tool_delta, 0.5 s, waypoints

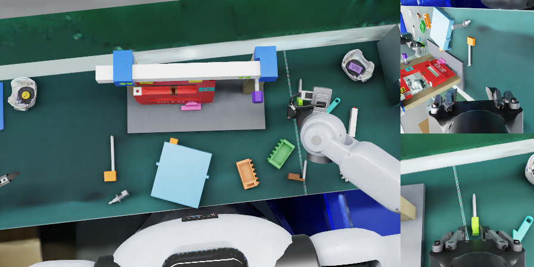R 272 1259 300, 3 89 46, 100 0 -7, 26. L -442 1095 84, 66 56 49, -61 79 -7, 56. Camera 1273, 0 99 17, 100 0 0

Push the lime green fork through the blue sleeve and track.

R500502501500499500474 L500500500500500500501
